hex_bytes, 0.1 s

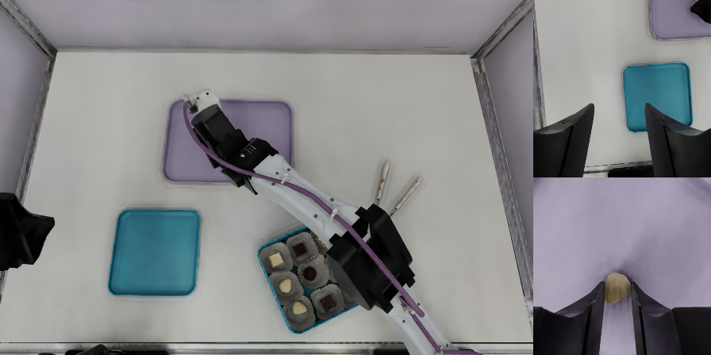R -111 736 321, -38 71 59, 84 0 54, 25. L -341 484 98, 7 66 75, 100 -1 -9, 50. Camera 760, 0 95 32, 100 0 0

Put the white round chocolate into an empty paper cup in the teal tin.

85E7FE7A780F82F810E6B8008008008008008006AA
